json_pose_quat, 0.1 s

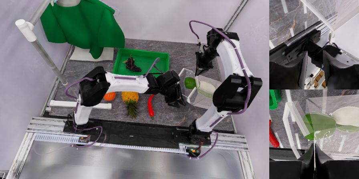R 313 -304 194, 17 8 -98, 2 -100 -8, 1. L 138 -219 147, 5 -75 -66, 4 -66 75, 29. Camera -184 13 837, 49 2 -87, 8 -100 2
{"right": {"position": [0.313, -0.304, 0.194], "rotation": [0.039, -0.995, -0.006, -0.087], "gripper": 0.001}, "left": {"position": [0.138, -0.219, 0.147], "rotation": [0.412, 0.911, 0.026, 0.013], "gripper": 0.029}}

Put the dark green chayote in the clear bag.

{"right": {"gripper": 0.000}, "left": {"position": [0.154, -0.220, 0.182], "rotation": [0.454, 0.888, 0.040, 0.056]}}
